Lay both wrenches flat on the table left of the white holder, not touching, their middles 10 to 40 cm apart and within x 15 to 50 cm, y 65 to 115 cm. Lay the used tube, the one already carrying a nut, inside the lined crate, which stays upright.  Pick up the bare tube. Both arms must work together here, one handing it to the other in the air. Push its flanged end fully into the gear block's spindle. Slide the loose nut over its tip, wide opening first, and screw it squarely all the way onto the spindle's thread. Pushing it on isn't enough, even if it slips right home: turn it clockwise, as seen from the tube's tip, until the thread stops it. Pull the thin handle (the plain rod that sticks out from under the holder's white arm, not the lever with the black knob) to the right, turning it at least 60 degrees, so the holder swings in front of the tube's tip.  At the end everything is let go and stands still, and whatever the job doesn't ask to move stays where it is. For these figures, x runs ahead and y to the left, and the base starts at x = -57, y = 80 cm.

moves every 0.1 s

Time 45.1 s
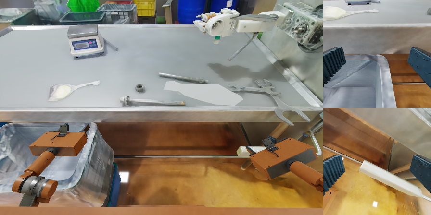C547 R599646333503563578588461528088e627647221 L403643356503536593600500497088e396654218 E500547

L499499500e498500500
R500497501 L494499501501500503500e492499499
R500497501 L488497503502502508500e483497499
R500498501 L483494505503503511500e474496500
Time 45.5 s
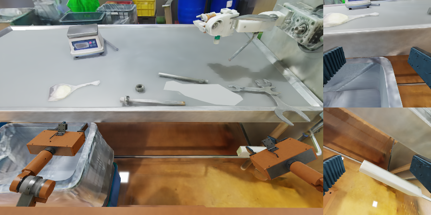C547 R599646333503563578588461528088e627646221 L400641357502534594600507495088e390653218 E500547

L478491507504503514500e466493501
L475488509505504518500e459490502
L473483511507506521500e453486503
L472478513508507524500e448482505
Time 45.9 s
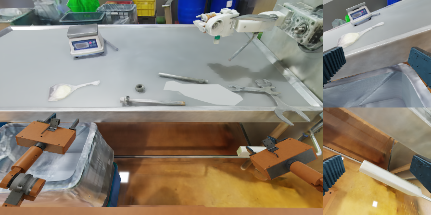C547 R599646333503563578588461528088e627646221 L392636361501526597595530491088e376650220 E500547

L472474514508507526500e443477508
L474470515508509528500e440470510
L477465515509511531500e438464512
L481460516510512532500e439457515
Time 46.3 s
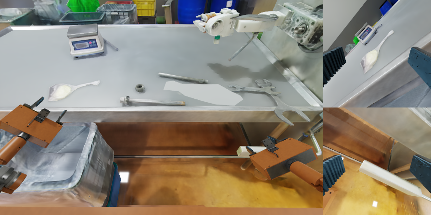C547 R599646333503563578588461528088e627646221 L382622367507513599573567486088e351638224 E500547

L486457516510513534500e440450518
L492454516510514535500e442443521
L499453515510515536500e446436523
L505453514510516537500e452430525
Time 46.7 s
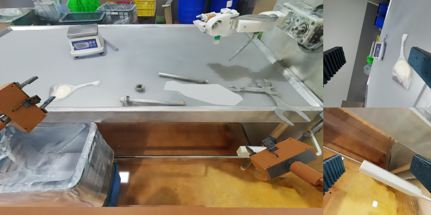C547 R599646333503563578588461528088e627646221 L379603374523505597527596489088e327615233 E500547

L512455512510517538500e459425527
L518457510509518538500e466420528
L523461508509519538500e475417529
L527465505508520537500e484416529
